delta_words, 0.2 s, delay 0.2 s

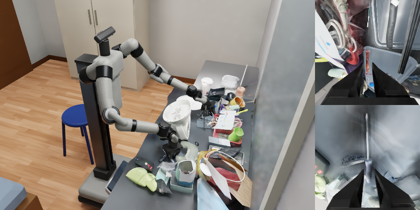R 81 1106 1066, -6 99 -10, 85 11 51, 27. L 401 1094 1481, 53 85 -4, -80 51 30, 22. Camera 1123, 0 56 83, 100 0 0

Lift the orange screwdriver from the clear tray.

R left 1 down 1 close 5 L right 5 down 6 near 3 tipaway 0 close 6
